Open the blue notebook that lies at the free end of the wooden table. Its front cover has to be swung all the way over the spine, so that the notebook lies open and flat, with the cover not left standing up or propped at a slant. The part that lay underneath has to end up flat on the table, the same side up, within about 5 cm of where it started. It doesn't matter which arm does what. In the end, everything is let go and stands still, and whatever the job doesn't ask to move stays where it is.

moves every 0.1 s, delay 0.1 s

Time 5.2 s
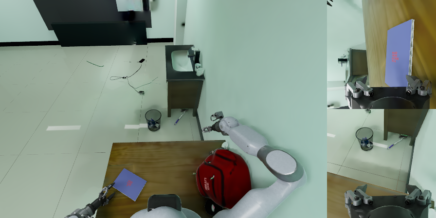C546 R577742426486583554596498528090e611646306 L414784338552541575486591460090e382708203

L502505498501502502500e487488509
L501504500501501502500e484483511
L502504498
L501503498
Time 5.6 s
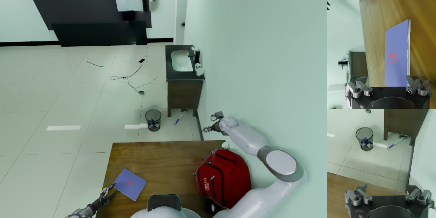C546 R577742426486583554596498528090e611646306 L415785337552541575483591462090e379705205

hold
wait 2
L500502500
L501504501
L501504502e490493510
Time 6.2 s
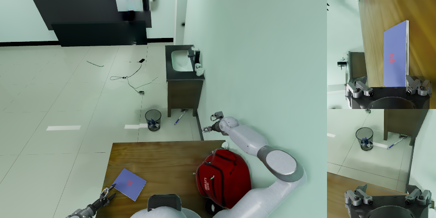C546 R577742426486583554596498528090e611646306 L415786338552541575483591462090e377704207

L501503503e488491512
L502504500
L501504500
L501504501
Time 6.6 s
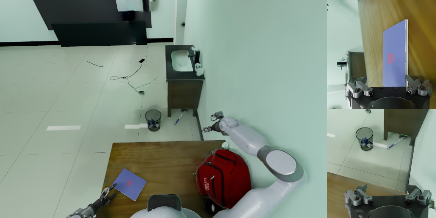C546 R577742426486583554596498528090e611646306 L415787338553541574483591462090e375702210

L501504503e493496509
L501504503e492495510
L501505501
L501505500
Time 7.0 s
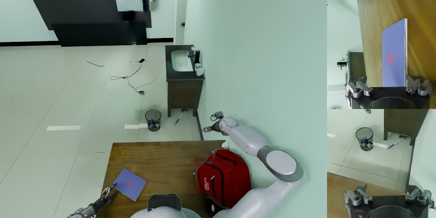C546 R577742426486583554596498528090e611646306 L416789339553541574483591462090e373702212

L501504502
L501503502
L500504502
L500504501
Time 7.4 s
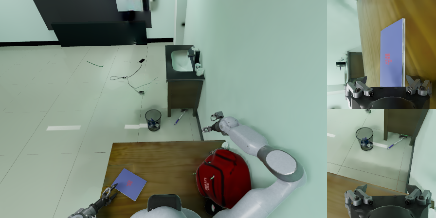C546 R577742426486583554596498528090e611646306 L416790339553541574483591462090e373702213

L500504501
L500503501e496498506
L500503501e496498506
L500504500
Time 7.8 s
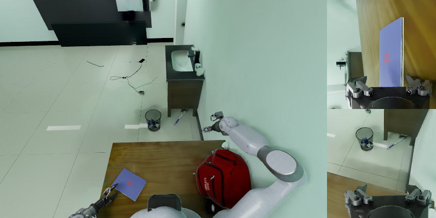C546 R577742426486583554596498528090e611646306 L416792339553541575483591462090e372703215

L500505499
L500505500
L499506499
L500500500500500500500
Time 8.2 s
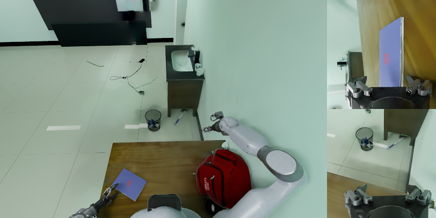C546 R577742426486583554596498528090e611646306 L417792340553540575484591463090e371703215

L500500500
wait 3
L502501503
L503500507
L504501507
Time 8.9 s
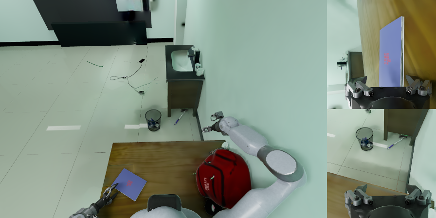C546 R577742426486583554596498528090e611646306 L417792341552540575484591463090e371703216

L505500506
L504500504
L503499502
L502497503
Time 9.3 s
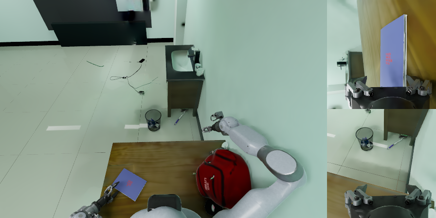C546 R577742426486583554596498528090e611646306 L418792343552541575483591462090e371704217

L503495504
L503491505
L504487506
L504483508
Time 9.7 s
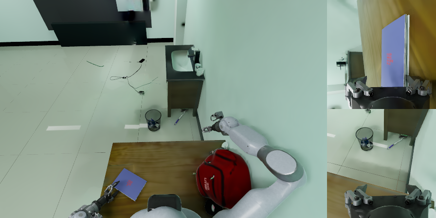C546 R577742426486583554596498528090e611646306 L419790344552541575483591462090e370704217

L505481509
L504486506
L503493503
L501498501
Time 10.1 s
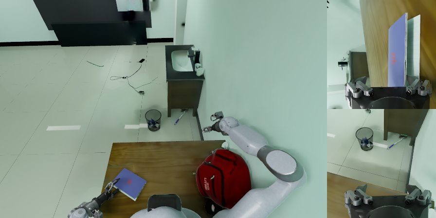C546 R577742426486583554596498528090e611646306 L420785346552541575483591462090e370702217

hold
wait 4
L502494507495499494500
L504490513490498488500
L504488515490499488500
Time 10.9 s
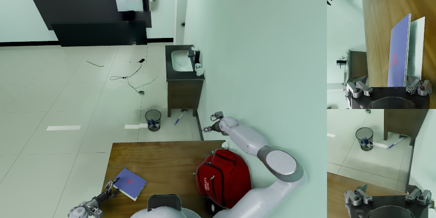C546 R577742426486583554596498528090e611646306 L421783349555542573492589455090e369702220

L503491513490499490500
L501494511492499492500
L501495511491500492500
L500497512489499491500
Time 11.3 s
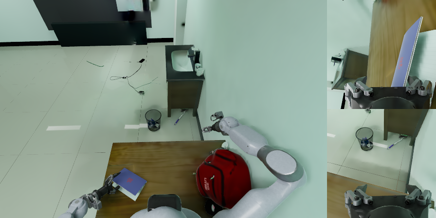C546 R577742426486583554596498528090e611646306 L423780353560543567506582442090e365699227

L500496512492499493500
L501497510491500493500
L501496511489500492500
L500496511491501494500
